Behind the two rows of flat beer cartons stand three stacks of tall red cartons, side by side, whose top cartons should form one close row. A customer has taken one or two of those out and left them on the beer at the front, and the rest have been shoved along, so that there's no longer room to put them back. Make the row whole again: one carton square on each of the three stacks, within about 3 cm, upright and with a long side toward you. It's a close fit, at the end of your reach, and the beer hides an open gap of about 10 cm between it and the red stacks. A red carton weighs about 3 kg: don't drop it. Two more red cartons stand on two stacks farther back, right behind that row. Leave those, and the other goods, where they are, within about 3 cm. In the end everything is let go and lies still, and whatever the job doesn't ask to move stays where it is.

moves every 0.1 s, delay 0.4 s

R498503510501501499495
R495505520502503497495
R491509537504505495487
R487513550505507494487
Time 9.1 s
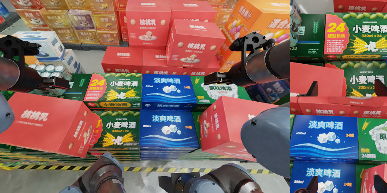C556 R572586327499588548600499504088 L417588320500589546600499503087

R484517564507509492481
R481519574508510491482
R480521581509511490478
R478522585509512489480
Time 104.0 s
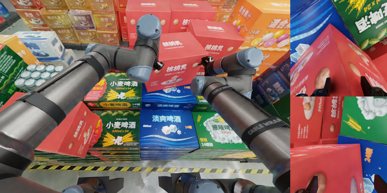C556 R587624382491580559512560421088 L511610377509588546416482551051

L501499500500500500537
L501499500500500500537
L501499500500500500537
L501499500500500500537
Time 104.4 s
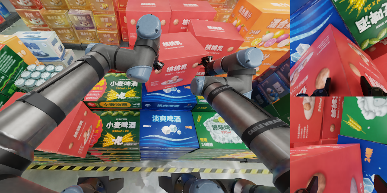C556 R587624382491580559512560421088 L511610377510588546416483551050

L500499501500500500523
L500499501500500500509
hold
hold
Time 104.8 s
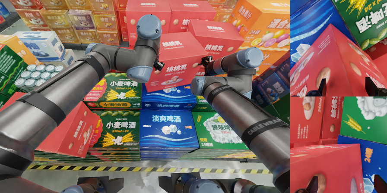C556 R587624382491580559512560421088 L511610377510588546416483551071

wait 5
L497501494
L494502489
L491505481
L488506474501502501500
L487515467502505503500
L487522461504507504500
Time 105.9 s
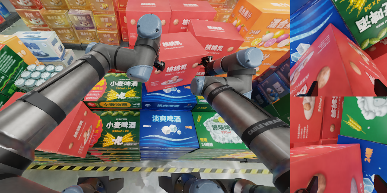C556 R587624382491580559512560421088 L511610377510588546416483551087

L490532457506512507500
L493540455507515510500
L499544455509519513500
L503546456510522515500
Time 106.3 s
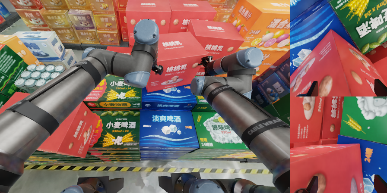C556 R587624382491580559512560421088 L509612372510588546417482552087

L508543460510523516500
L512539464510524517500
L515534470509525517500
L518530475509525518500
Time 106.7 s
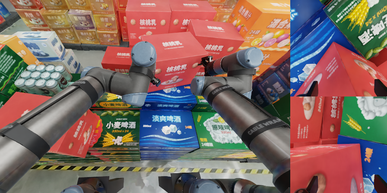C556 R587624382491580559512560421088 L507621361509586550425473560087

L520527482508525518500
L521527488508525519500
L521528497506524520500
R500501501 L522529504505524521500
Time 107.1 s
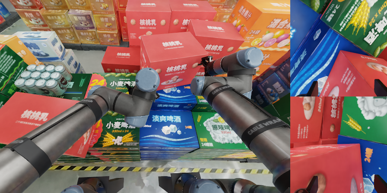C556 R587624382491580559512560421088 L509631353508583555443458571087

R500501501500498500500 L519533514504522521500
R500501502 L518535521503520521500
R500501502500497500500 L513535528502517518500
R501500502500497500500 L509535532501514516500
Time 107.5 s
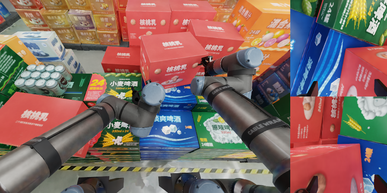C556 R587624382491580559512560421088 L514638350507581559466446577087

R500499502 L504530531500510512500
L501525530500506508500
L498519526500504505500
L496514522500502503500
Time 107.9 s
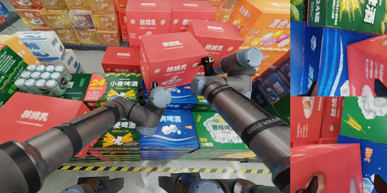C556 R586624382490580559513560421088 L518646354503580560489441580087

L497509515
L498505510
L499502505
L500501503
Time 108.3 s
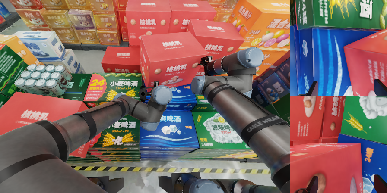C556 R586624383489580559514560421088 L519652361501580560499440580087

hold
hold
hold
R500500501501499500500 L499500501
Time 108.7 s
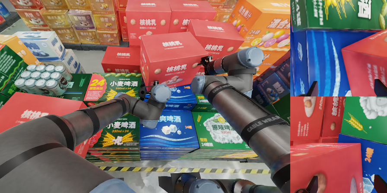C556 R586624383489580559515560421088 L518654364500580560500440580087

R500501502 L498500502
R500500503 L498500503
R499500504 L498499504
R499500504 L498499505
R499499504 L497499505
R499499504 L497499505
R499499504 L498499504
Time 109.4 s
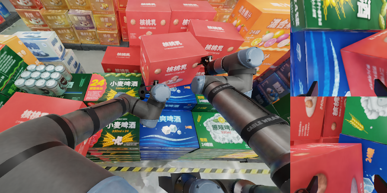C556 R586624383489580559515560422088 L518654365500580560500440580087

R499499503 L498499504
R499498502 L499499503
R498499502 L499499503
R498499502 L499500503
